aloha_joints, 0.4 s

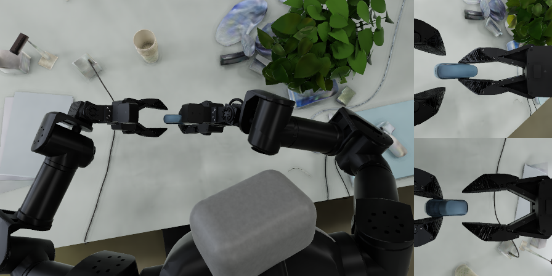R joints -43 -28 57 -127 -25 73 21, 391 85 175, 26 60 -76, 97 -20 17, 28. L joints -23 56 -31 -109 11 12 -70, 399 133 185, -3 -72 -69, -96 20 -17, 52. Camera 156 48 1130, 17 -3 -98, -18 -98 0
[-0.406, 0.986, -0.542, -1.909, 0.194, 0.203, -1.219, 0.57, -0.748, -0.481, 1.001, -2.212, -0.430, 1.281, 0.375, 0.30]

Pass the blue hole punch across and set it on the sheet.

[-0.407, 0.971, -0.553, -1.905, 0.182, 0.208, -1.212, 0.56, -0.748, -0.481, 1.001, -2.212, -0.431, 1.281, 0.375, 0.00]
